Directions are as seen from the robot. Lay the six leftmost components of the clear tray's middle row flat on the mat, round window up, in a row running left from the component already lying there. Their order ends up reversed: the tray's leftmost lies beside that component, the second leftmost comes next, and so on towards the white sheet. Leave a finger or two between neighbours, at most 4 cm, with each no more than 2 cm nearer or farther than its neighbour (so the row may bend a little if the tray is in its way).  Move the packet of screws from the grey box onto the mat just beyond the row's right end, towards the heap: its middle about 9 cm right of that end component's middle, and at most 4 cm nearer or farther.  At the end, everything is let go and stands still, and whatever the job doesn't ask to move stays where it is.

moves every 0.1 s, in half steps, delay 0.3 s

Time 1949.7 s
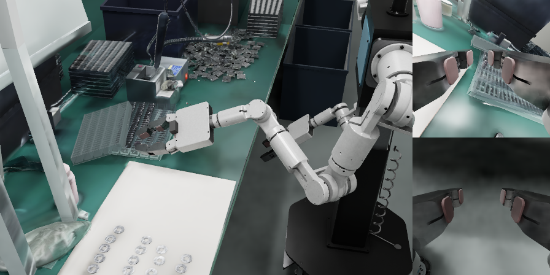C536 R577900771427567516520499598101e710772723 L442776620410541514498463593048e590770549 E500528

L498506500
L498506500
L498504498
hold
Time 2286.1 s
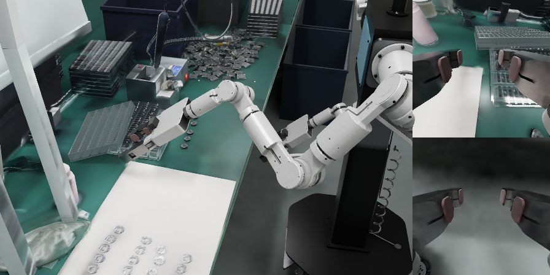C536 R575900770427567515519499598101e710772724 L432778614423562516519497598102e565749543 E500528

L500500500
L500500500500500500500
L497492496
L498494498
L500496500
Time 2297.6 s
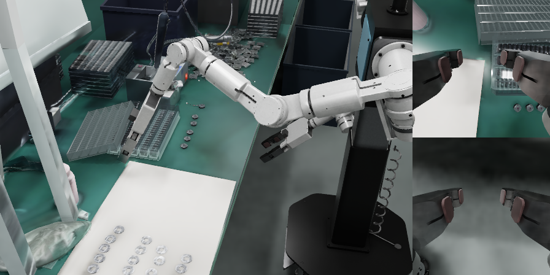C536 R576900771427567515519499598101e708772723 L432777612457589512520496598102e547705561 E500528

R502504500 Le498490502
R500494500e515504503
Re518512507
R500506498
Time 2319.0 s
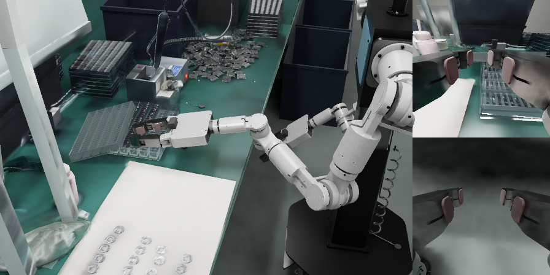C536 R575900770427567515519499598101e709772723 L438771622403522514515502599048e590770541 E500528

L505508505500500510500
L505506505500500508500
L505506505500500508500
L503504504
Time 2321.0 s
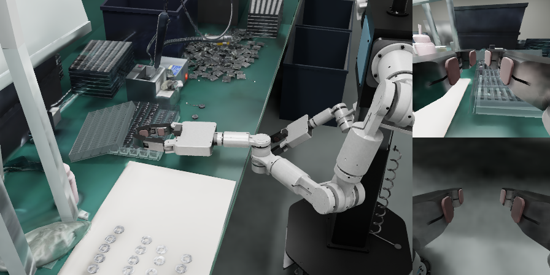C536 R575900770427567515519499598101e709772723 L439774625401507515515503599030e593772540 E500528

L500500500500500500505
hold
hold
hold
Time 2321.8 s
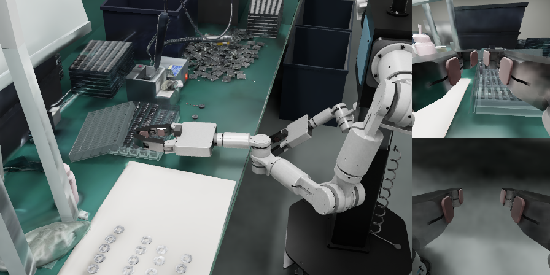C536 R575900770427567515519499598101e709772723 L439774625401507515515504599027e593772540 E500528

hold
hold
L500500500500500500505
hold
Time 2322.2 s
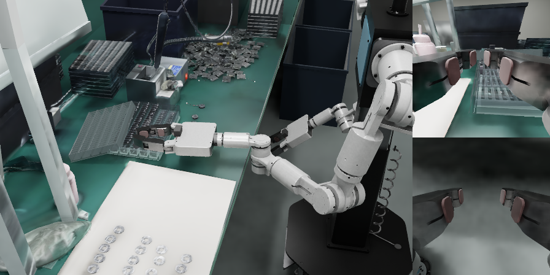C536 R575900770427567515519499598101e709772723 L439774625401507515515504599024e593772540 E500528

hold
hold
hold
L500500500500500500506
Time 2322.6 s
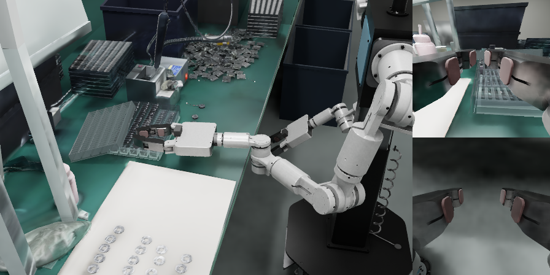C536 R575900770427567515519499598101e709772723 L439774625401507515515504599026e593772540 E500528

L500500500500500500505
hold
hold
hold
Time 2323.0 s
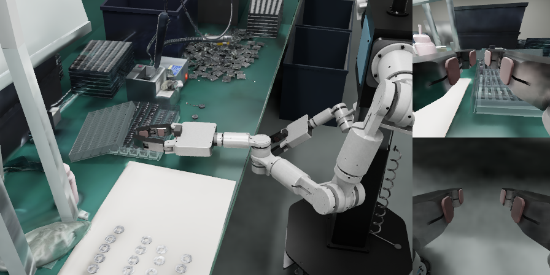C536 R575900770427567515519499598101e709772723 L439773625401507515515504599033e593772540 E500528

hold
L500502500500500500506
hold
hold
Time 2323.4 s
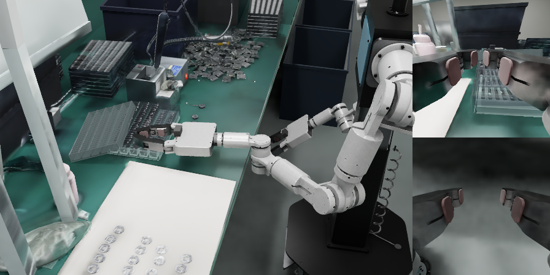C536 R575900770427567515519499598101e709772723 L439773625401507515515504599033e593772540 E500528

hold
L500500500500500500505
L500500500500500500505
hold
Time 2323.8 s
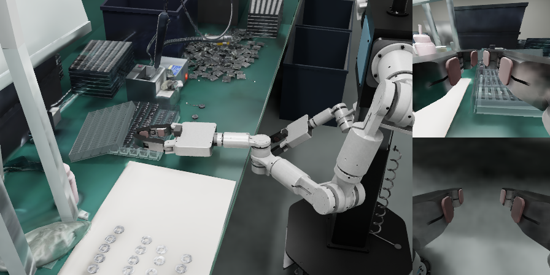C536 R575900770427567515519499598101e709772723 L439773625401507515515504599031e593772540 E500528

hold
hold
L500502500500500500505
L500502500500500500505
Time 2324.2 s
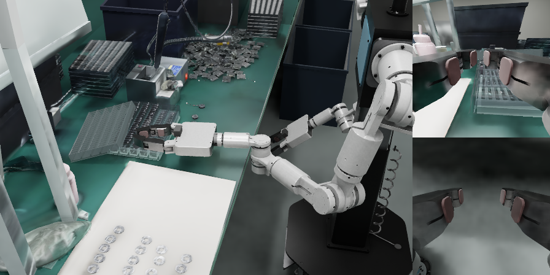C536 R575900770427567515519499598101e709772723 L439773625401507515515504599025e593772540 E500528

hold
hold
hold
L500500500500500500506
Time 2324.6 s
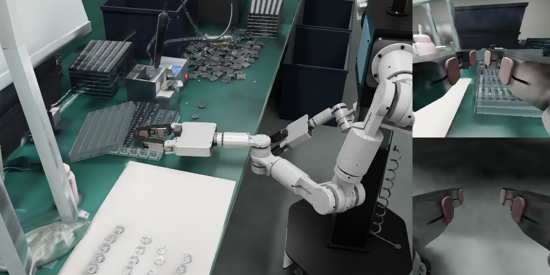C536 R575900770427567515519499598101e709772723 L439773625401507515515504599027e593772540 E500528

L500500500500500500505
hold
hold
hold
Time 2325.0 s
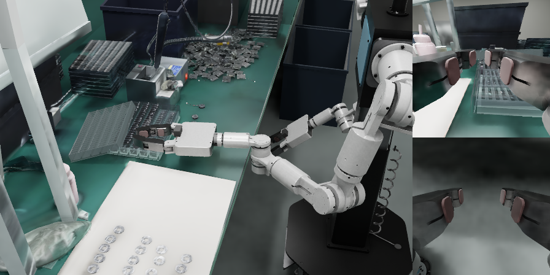C536 R575900770427567515519499598101e709772723 L439773625401507515515504599032e593772540 E500528

hold
L500502500500500500505
hold
hold
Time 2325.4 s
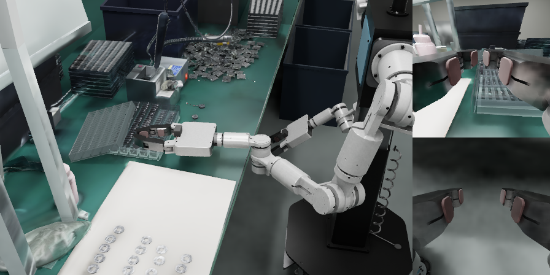C536 R575900770427567515519499598101e709772723 L439773625401507515515504599030e593772540 E500528

hold
hold
L500500500500500500506
hold
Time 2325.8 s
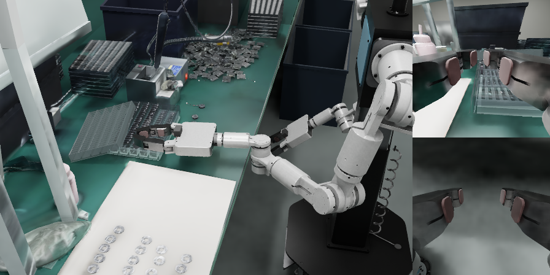C536 R575900770427567515519499598101e709772723 L439773625401507515515504599028e593772540 E500528

hold
hold
hold
L500500500500500500505
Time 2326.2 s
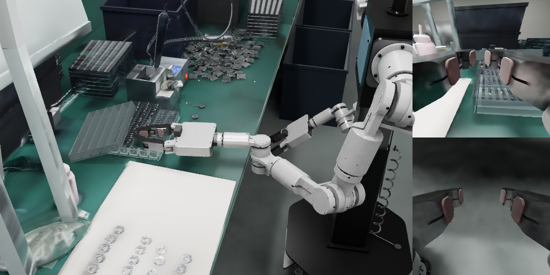C536 R575900770427567515519499598101e709772723 L439773625401507515515504599027e593772540 E500528

hold
hold
hold
hold
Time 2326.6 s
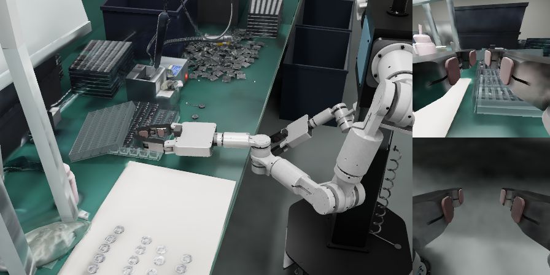C536 R575900770427567515519499598101e709772723 L439773625401507515515504599031e593772540 E500528

L496490499498500490520
L489480498499500482518
L492480502502500487500
L489482498501498482515
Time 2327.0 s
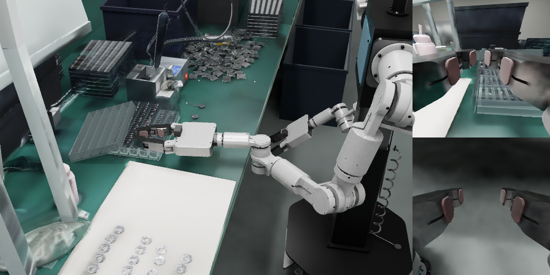C536 R575900770427567515519499598101e709772723 L439775625402513515515505599043e592771541 E500528

L487488494497498472514
L485482497500500469516
L484480493500500469516
L489490486499500474517
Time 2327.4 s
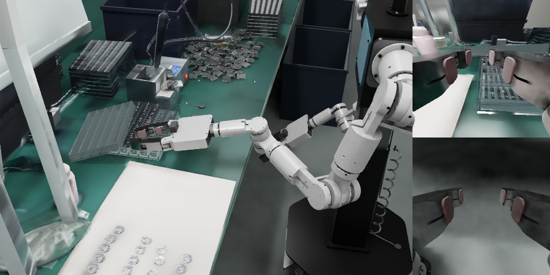C536 R575900770427567515519499598101e709772723 L437773623405527513515504599057e587768545 E500528

L491492483500502480516
L492496481501502484500
L494494489500500492500
L496500491501500494514
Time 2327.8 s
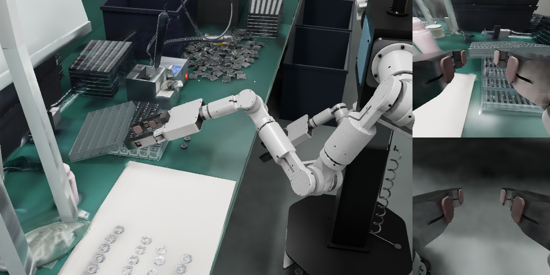C536 R575900770427567515519499598101e709772723 L435772621413548514516501599085e576760549 E500528

L500506488500502492515
L502508487501502494500
L500504488501500494500
L500506488501500494500
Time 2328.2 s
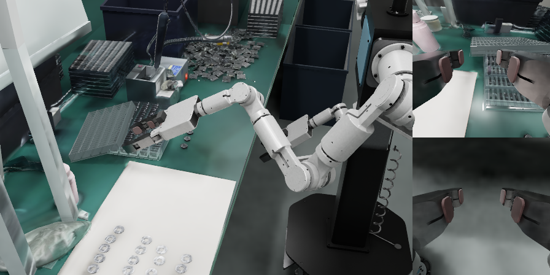C536 R575900770427567515519499598101e709772723 L435773619417553515517499599099e573757549 E500528

L498502490501502496500
L500504490499502496500
L498502492499500496500
L499502494
